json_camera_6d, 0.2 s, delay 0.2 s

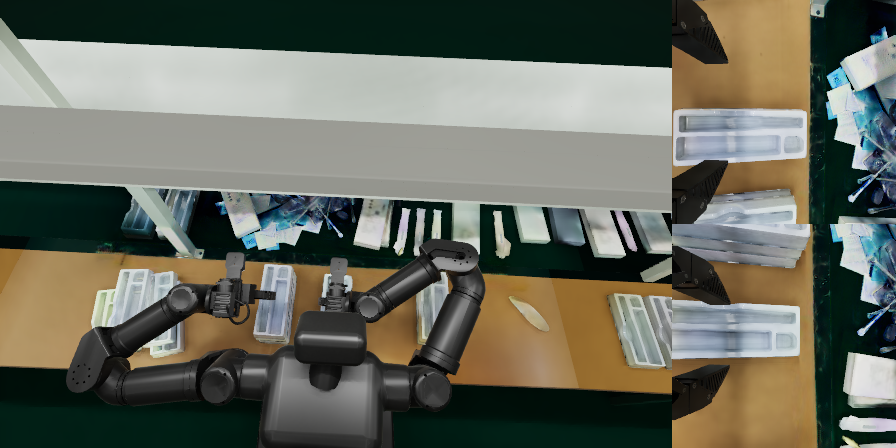R 10 263 1208, 0 24 97, 100 8 -2, 75. L -266 226 1165, 1 21 98, 100 5 -2, 108. Camera 1345, 1 -49 -87
{"right": {"position": [0.010, 0.263, 1.208], "rotation": [0.083, -0.968, 0.237, 0.997, 0.081, -0.018], "gripper": 0.075}, "left": {"position": [-0.266, 0.226, 1.165], "rotation": [0.054, -0.975, 0.214, 0.999, 0.052, -0.018], "gripper": 0.108}}

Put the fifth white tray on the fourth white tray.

{"right": {"position": [0.012, 0.259, 1.201], "rotation": [0.072, -0.975, 0.212, 0.997, 0.069, -0.021], "gripper": 0.108}, "left": {"position": [-0.266, 0.226, 1.165], "rotation": [0.054, -0.975, 0.214, 0.999, 0.051, -0.018], "gripper": 0.108}}
